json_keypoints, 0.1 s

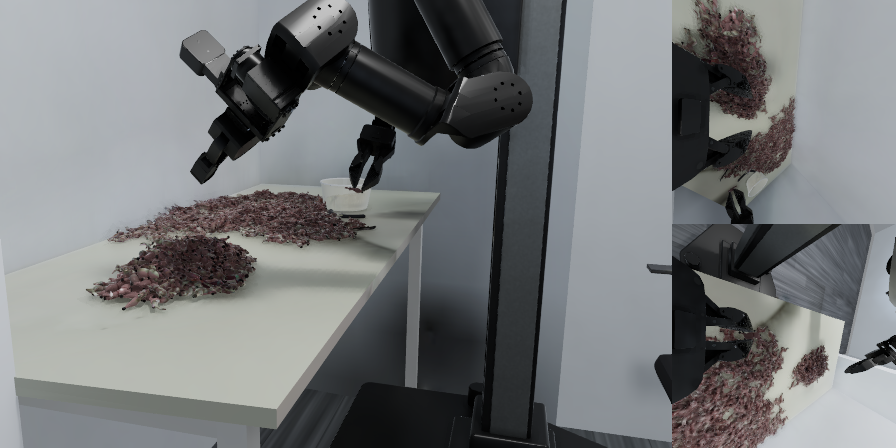R 156 -129 101, 13 73 -67, 98 0 19, 13. L 296 286 184, 60 -61 -52, -42 -79 45, 63. Camera -164 1203 304, 26 -94 -21, -96 -27 1
{"right": {"points": [140.7, -217.4, 181.3, 139.9, -129.4, 98.0, 172.6, -129.3, 104.4]}, "left": {"points": [223.8, 359.3, 245.4, 278.8, 253.3, 202.1, 313.5, 319.2, 164.9]}}

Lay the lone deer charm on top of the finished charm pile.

{"right": {"points": [155.5, -160.6, 182.9, 166.6, -66.3, 108.9, 186.0, -67.1, 113.4]}, "left": {"points": [205.9, 326.0, 227.2, 258.2, 217.9, 190.9, 288.4, 270.9, 150.3]}}
